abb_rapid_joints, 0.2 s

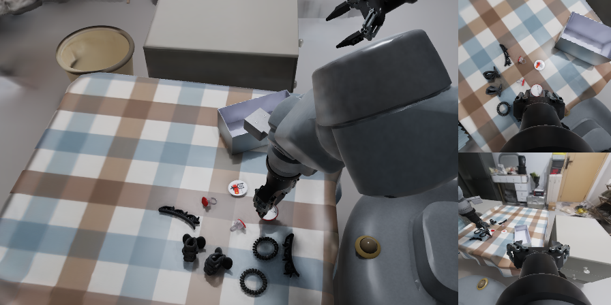R joints -114 61 47 114 25 -7 -15, 297 -331 205, 79 19 -58, 24 -97 0, 101. L joints -14 -72 102 -82 -119 23 -30, 395 58 39, 10 -9 -99, -59 -81 1, 43. Camera 404 569 851, 9 -62 -78, -99 -14 0
T_ROB_R: MoveAbsJ [-114.0,60.7,47.4,114.2,25.3,-7.2,-15.4], vmax, fine, tool0;
T_ROB_R: g_MoveTo 101.0;
T_ROB_L: MoveAbsJ [-13.6,-71.6,101.5,-81.7,-118.6,23.0,-29.6], vmax, fine, tool0;
T_ROB_L: g_MoveTo 42.5;

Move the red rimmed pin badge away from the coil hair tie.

T_ROB_L: MoveAbsJ [-10.7,-73.4,101.8,-77.9,-117.5,22.0,-28.5], vmax, fine, tool0;
T_ROB_L: g_MoveTo 0.0;
